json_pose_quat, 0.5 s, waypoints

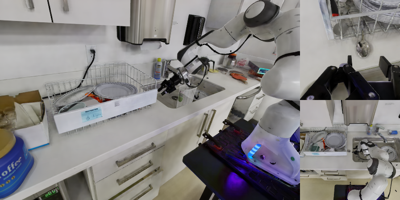R 628 51 207, 20 76 -63, 97 -25 -1, 55. Camera -38 701 669, 66 -56 -50, -60 -79 9
{"arm": {"position": [0.628, 0.051, 0.207], "rotation": [0.266, -0.715, -0.549, -0.341], "gripper": 0.055}}

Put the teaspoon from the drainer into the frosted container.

{"arm": {"position": [0.649, 0.114, 0.167], "rotation": [0.273, -0.723, -0.516, -0.370]}}
